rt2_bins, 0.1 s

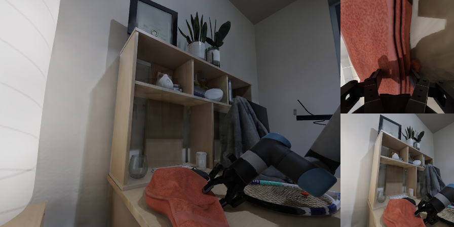R 757 23 39, 62 44 -64, -52 -38 -77, 50. Camera 581 506 239, 60 -79 15, -80 -60 3

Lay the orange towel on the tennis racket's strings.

0 128 128 128 128 128 129 226
